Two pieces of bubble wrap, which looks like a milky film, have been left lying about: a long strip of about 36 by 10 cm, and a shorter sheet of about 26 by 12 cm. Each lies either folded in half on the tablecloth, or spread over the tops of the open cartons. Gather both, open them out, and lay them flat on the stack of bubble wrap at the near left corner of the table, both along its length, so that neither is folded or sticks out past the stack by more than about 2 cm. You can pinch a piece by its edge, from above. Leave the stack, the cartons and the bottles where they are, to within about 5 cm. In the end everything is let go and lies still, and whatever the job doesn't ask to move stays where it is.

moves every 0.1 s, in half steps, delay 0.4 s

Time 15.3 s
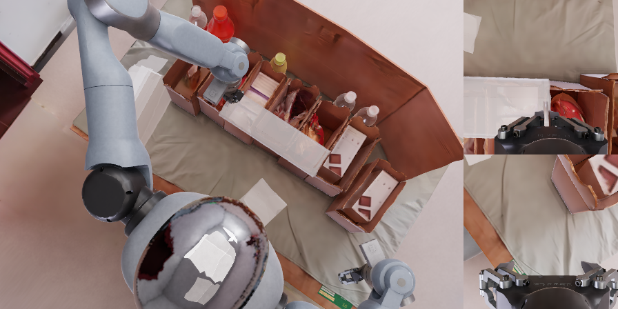C579 R596828225501600500593499536103e555750145 L499818356501600500417500556008e441672356

hold
L503478497
L505456496
L513428494
L519412489
L536398481
L544394474
L530436483
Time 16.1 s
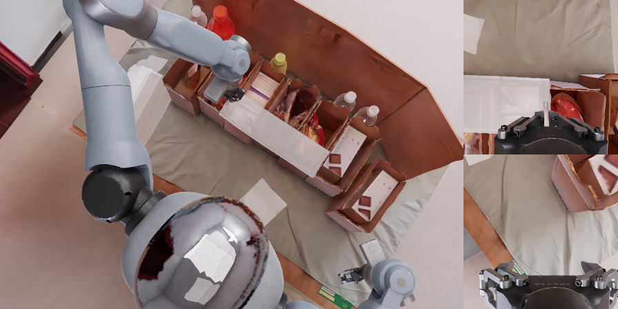C579 R596828225501600500593499536103e555750145 L499811355500600500417500556008e439668354

L510480497
L494500499
hold
hold
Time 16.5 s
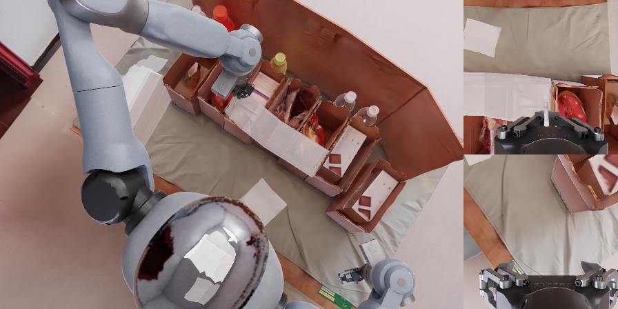C579 R596828225501600500593499536103e555750145 L507792351501600500417501556008e437660351

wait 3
L506492495
L514484489499498496492
L532468482496498493492
L539458475495498491492
L551448474495498488492
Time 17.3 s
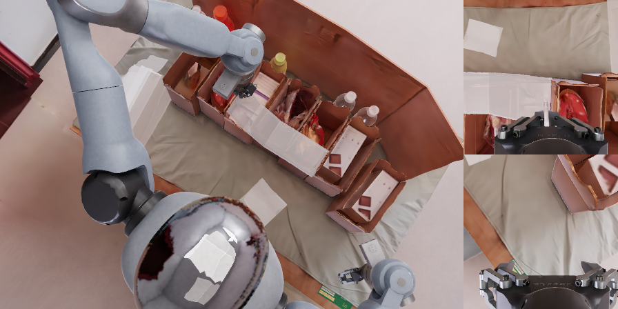C579 R596828225501600500593499536103e555750145 L506792351500600500417500556008e436658350

L557440466494496487492
L571430457494494487492
L581422451493494485492
L593412443493492482492
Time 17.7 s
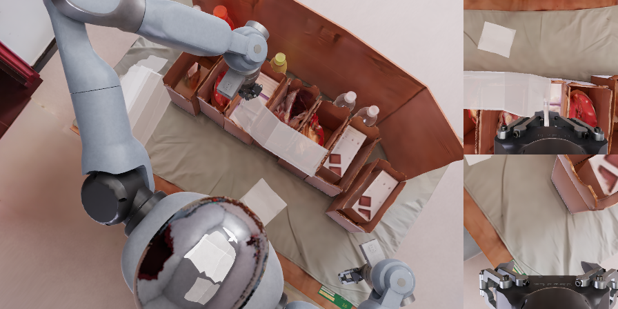C579 R596828225501600500593499536103e555750145 L515782345508600495416509553008e436655349

L599406441493490482492
L604404435493492482492
L605406436494490484492
L595408445497488484492
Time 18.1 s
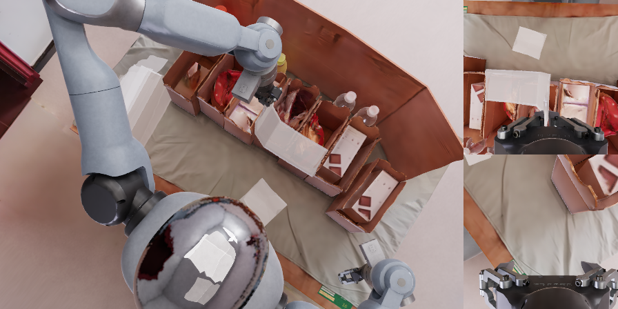C579 R596828225501600500593499536103e555750145 L532766333519598490414522546008e439650347

L584410454497486484492
L560418472496482485492
L543426483497480487492
L515436503498476488492
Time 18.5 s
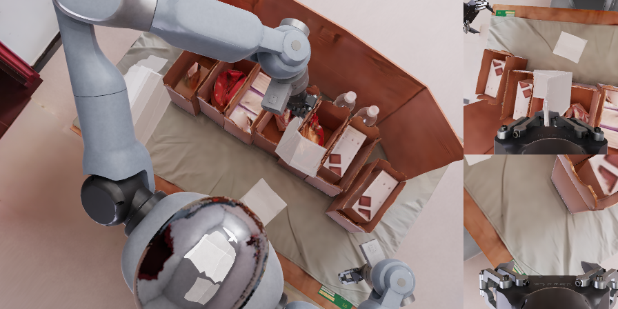C579 R596828225501600500593499536103e555750145 L550749321530595487414533539008e443644344

L496444514500476490492
L467456532501474492492
L450462544501474492492
L420474563499472493492
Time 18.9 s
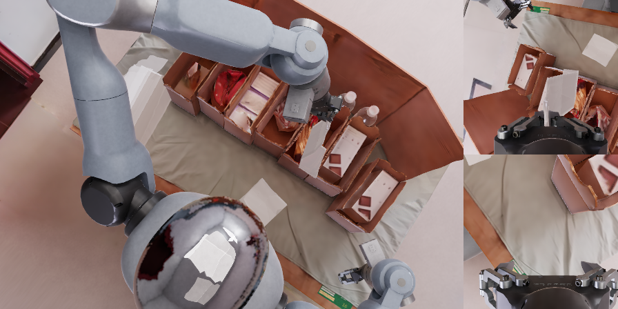C579 R596828225501600500593499536103e555750145 L559732318542591491412542522008e440641340

L402484576499470496492
L390494586499468496492
L386500592502470496492
L383504591500470497492
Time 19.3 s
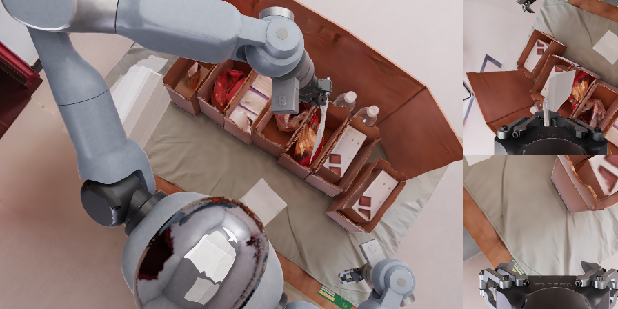C579 R596828225501600500593499536103e555750145 L549725327547588499412547506008e424644338

L385502590499470496492
L385502593501470494492
L386502594501470494492
L388500593499468496492
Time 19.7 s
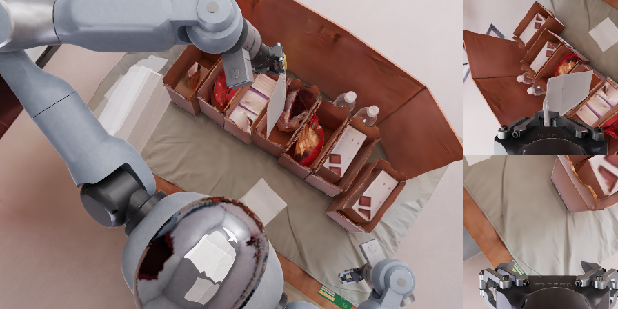C579 R596828225501600500593499536103e555750145 L521725350548587512414549484008e397665333

L386498597499466496492
L386500597501466494492
L384500596501466494492
L382502595500464497492
